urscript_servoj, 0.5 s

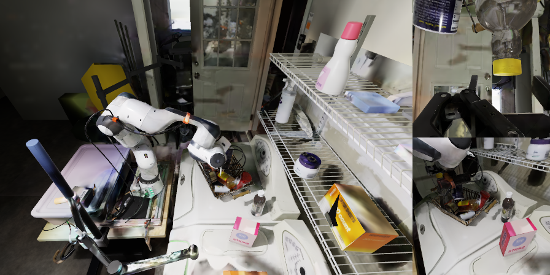R joints 23 -21 -47 -134 41 93 -121, 400 18 264, -2 87 -48, -100 -2 0, 63. Camera 333 -837 1004, 3 78 -63, 100 -4 0
servoj([0.3983, -0.3684, -0.8120, -2.3376, 0.7086, 1.6160, -2.1141])
rq_move(64)

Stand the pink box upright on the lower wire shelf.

servoj([0.2483, -0.4746, -0.8034, -2.2964, 0.6739, 1.6422, -1.9082])
rq_move(0)
